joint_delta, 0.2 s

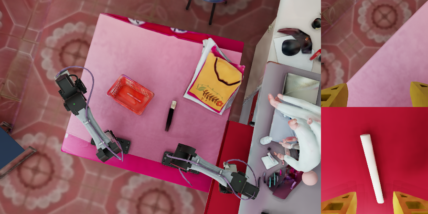R joints -100 79 73 -82 6 -116, -59 -413 168, -11 -1 -99, 26 -97 -1, 30. L joints 48 69 86 -75 0 0, 179 390 286, 36 40 -85, 75 -66 0, 54. Camera -100 -104 1957, 18 5 -98, 27 -96 0

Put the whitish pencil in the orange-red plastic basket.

R514488465535506518501 L500500500500500500501
